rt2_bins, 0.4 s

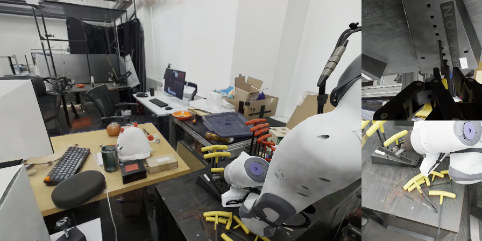R 622 34 90, 60 -42 -68, 58 81 0, 23. Camera 251 595 618, 71 -60 -36, -64 -77 1

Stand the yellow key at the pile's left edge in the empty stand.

0 129 128 128 128 128 128 193
